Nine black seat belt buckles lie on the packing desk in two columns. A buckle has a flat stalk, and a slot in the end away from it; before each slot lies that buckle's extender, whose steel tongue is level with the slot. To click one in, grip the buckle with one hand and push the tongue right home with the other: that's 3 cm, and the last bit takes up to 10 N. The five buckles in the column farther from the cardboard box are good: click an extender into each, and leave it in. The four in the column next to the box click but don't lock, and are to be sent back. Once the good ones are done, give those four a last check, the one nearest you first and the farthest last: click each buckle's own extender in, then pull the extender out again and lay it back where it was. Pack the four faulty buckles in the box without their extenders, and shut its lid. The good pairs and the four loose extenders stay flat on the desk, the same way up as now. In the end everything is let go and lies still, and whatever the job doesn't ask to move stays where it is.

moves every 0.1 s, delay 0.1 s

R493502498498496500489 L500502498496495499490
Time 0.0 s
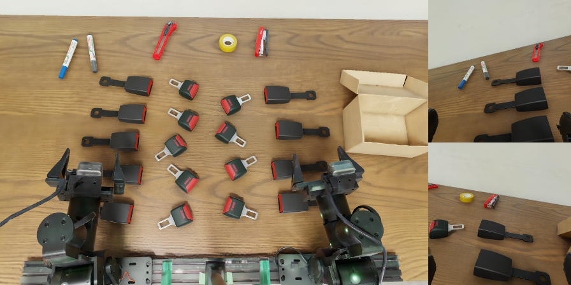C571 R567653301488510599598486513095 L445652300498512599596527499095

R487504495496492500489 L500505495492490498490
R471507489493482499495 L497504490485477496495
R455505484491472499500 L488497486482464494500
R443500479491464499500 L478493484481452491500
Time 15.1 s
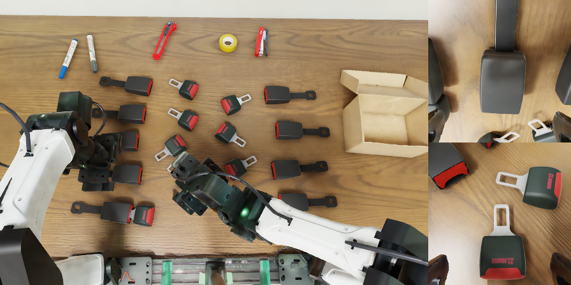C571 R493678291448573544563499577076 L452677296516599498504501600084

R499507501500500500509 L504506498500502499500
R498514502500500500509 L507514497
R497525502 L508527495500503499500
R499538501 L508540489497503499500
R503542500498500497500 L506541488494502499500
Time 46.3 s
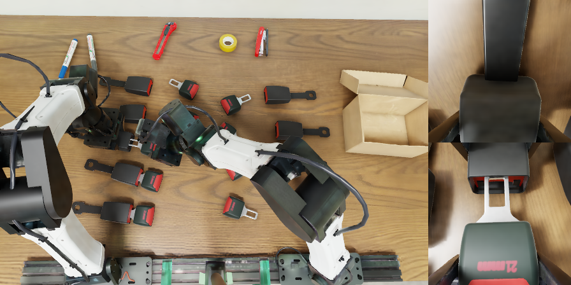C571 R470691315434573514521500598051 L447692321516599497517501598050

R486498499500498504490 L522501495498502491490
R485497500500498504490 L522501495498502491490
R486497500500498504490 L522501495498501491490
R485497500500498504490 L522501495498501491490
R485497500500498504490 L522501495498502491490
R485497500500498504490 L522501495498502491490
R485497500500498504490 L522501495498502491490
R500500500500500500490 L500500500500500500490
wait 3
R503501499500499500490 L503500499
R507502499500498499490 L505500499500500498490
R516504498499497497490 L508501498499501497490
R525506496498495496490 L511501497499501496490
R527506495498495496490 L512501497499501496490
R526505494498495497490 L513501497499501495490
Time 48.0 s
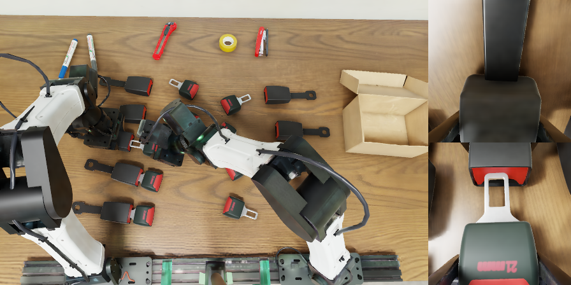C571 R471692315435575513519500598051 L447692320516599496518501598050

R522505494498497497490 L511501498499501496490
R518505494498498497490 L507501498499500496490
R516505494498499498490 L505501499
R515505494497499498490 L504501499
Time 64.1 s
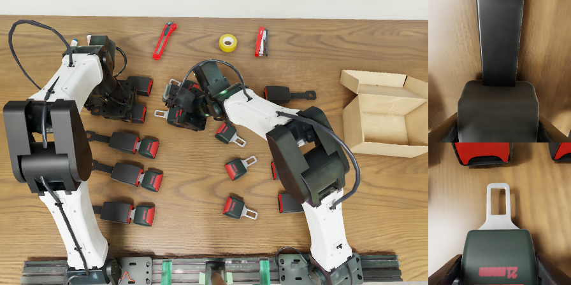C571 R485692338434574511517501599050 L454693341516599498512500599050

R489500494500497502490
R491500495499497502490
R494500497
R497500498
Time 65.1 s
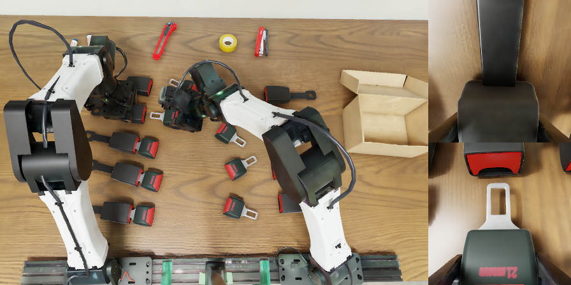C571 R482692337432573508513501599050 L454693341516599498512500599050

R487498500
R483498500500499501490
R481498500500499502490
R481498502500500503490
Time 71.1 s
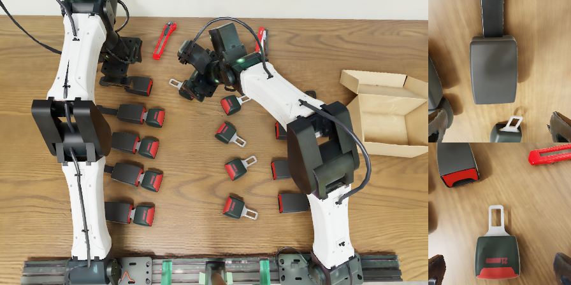C571 R494678361439573531546500589080 L458677363518598505520491598080

R499504499
R499504498
R499504499
R499504499
R499504499
R499504499
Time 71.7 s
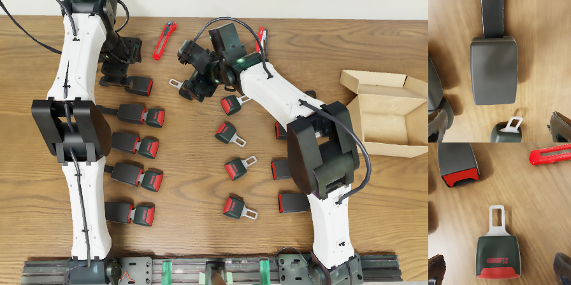C571 R494678360439573531545500589080 L458677363518598505520491598080

R499504500
R499504500
R499504500
R499504500
R500504500
R500503500
hold
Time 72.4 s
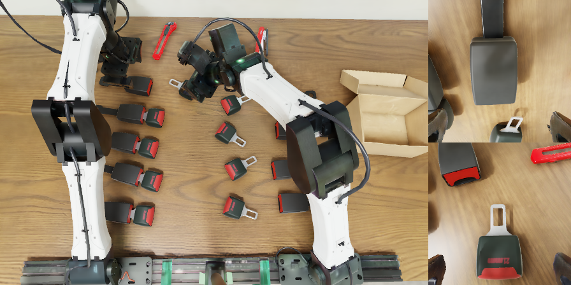C571 R494678360439573530545501589080 L458677363518598505520491598080

hold
hold
R497506498 L500507500498500500500
R495513496 L499515500496500501500
R496526497500499500500 L498527500493500501500
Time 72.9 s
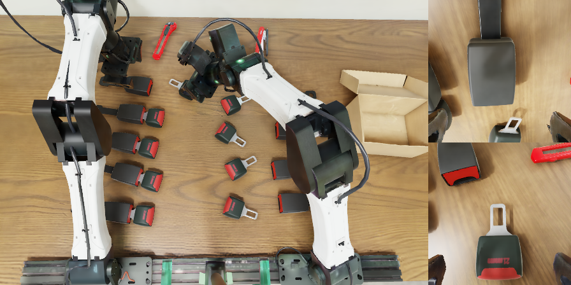C571 R494679360438573531545501589080 L458678364518598505520491598080

R498538496 L498535499492500502500
R499538496 L498534500494500502500
R501533497 L498528499496500502500
R500519499 L498514501
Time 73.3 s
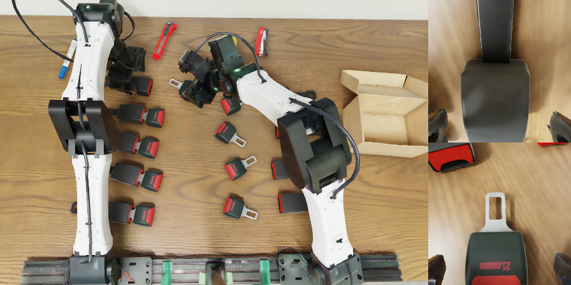C571 R494689361439573530545501589080 L458689363518598496520500598080

R500510501 L498508500
R500505500 L498507498
R500503500 L499507496
L499504496
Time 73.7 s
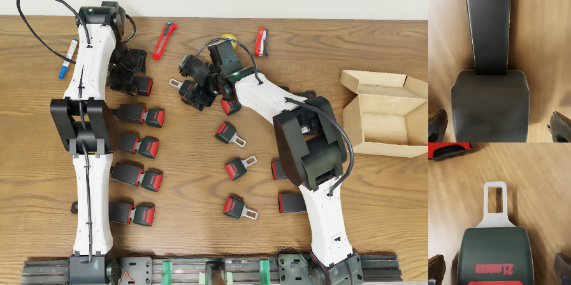C571 R494692361439573529545501589080 L458692364518598497520500598080

L499503496
L499501497
R500502499 L499501497
R501502498 L499498498
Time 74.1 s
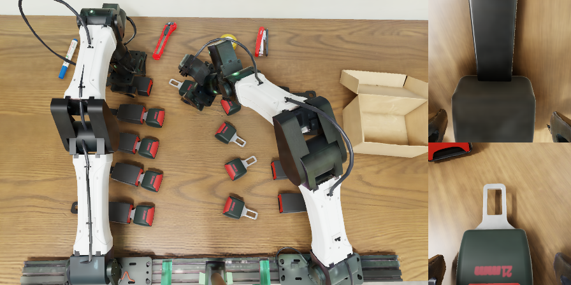C571 R494692361438573530544501590080 L457693364518598495520501598080

R501502499 L499498499
L499496500
L500495502
L500495501
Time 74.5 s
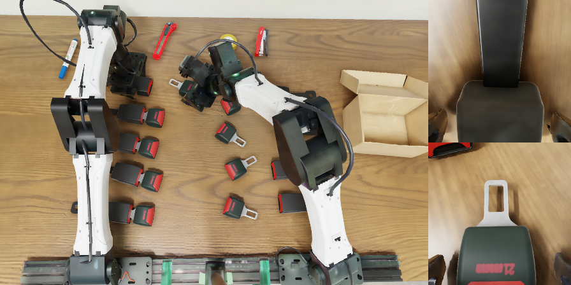C571 R494693360438573530544501590080 L457694363517598494520502598080

L499495502
L499495501
R500499500500500500460 L500495502501500500460
R500499500500500500460 L500495501501500500460
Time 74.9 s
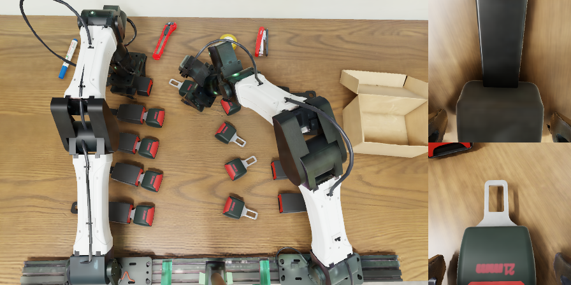C571 R494693360438573530544501590070 L457694363517598494520502598070

R499499500500500500460 L500495503501500500460
R500499500500500500460 L501496502501500499460
R500499500500500500460 L501497503502500499460
R500499501500500500460 L501503500500500499460
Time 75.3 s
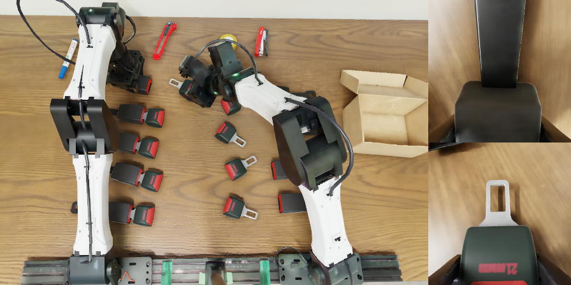C571 R494693360438573529544501590050 L457692364516599496520501598050

L502502497
L502498499
R496497497500496500490 L501498499
R492496494500491500490 L501497500
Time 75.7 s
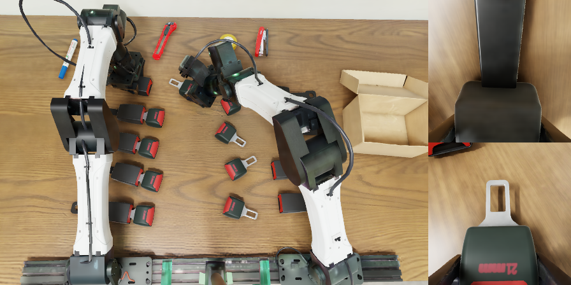C571 R494693360438573529544501590050 L457693363516599495520502598050

R484497489501482500490 L501497500
R476498486501475501490 L501496500
R473498490502479502490 L500496501
R473499494503486503490 L501496501
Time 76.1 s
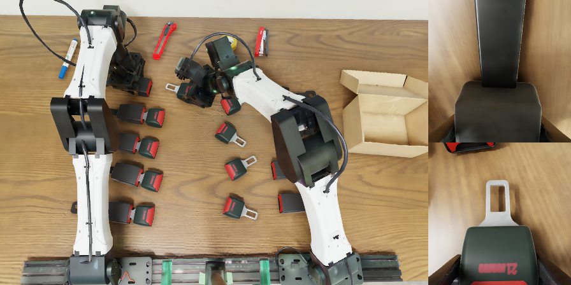C571 R491693358436574518530503595050 L457694363516599494520503598050

R477499496502492502490 L501496502
R483498497501496501490 L501496502
R489499498 L500497502
R492499499 L500497502
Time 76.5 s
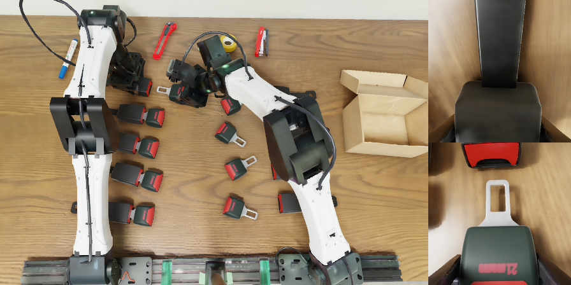C571 R486693357433573514522501598050 L457694363516599494520502598050

R493498499 L501497502
R493499499 L501497501
R494499499 L500497501
R494499500 L500498501
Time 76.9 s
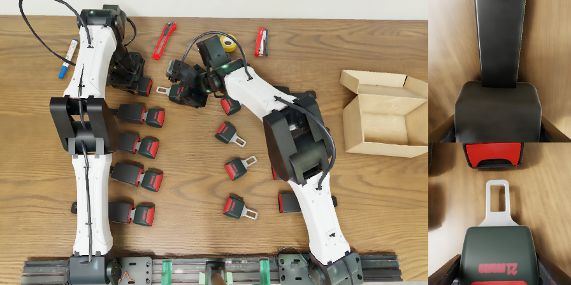C571 R486693357433573514522501598050 L457693363516599495520502598050

R494499500
R497499500
hold
hold
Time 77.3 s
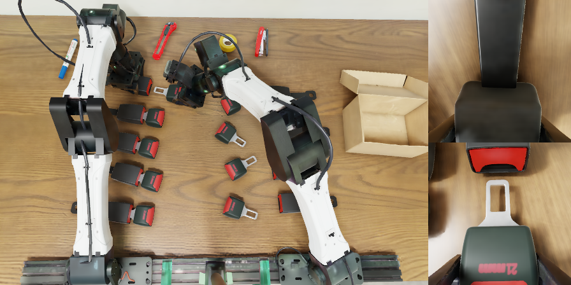C571 R484693356433573513521501598050 L457693363516599495520502598050

hold
R498498501
R495498501
R492497502500500501490
R490495502
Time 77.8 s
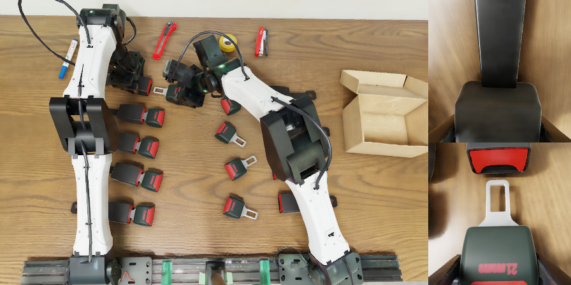C571 R483693356433573513520501598050 L457693363516599495520502598050

R486495503500501502490
R481495504501501503490
R480495505501501504490
R479496505501501505490
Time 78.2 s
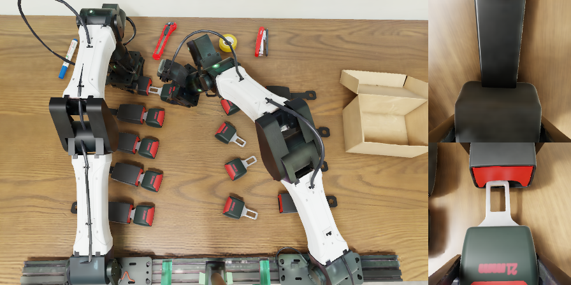C571 R480693357432572512520502598050 L457693363516599495520501598050

R480494504501500505490 L505501499499501498490
R481492502501500505490 L510500499499501497490
R485493500501500504490 L511502499499501496490
R488497497 L513507496497501496490
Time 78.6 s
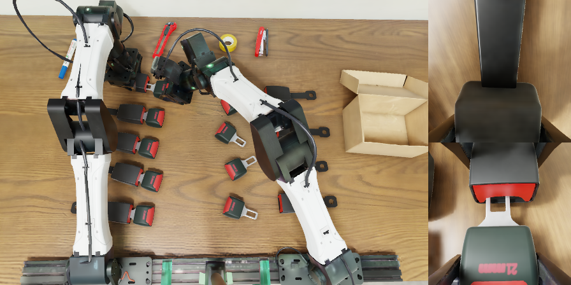C571 R475691359429569514520500598050 L455691365515599498520499598050

R489498496 L514508494496501495490
R490498496 L514509495496502495490
R491499496 L515510495496501494490
R492501496 L516512495496502494490
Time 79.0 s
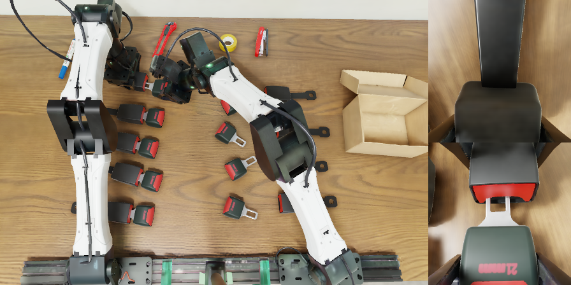C571 R474690359428568514520500598050 L454689365513599499519499598050

R493502496 L517513494496502494490
R493502496 L516512494496501494490
R494499496 L515509495497501495490
R493498496 L513507495497501496490
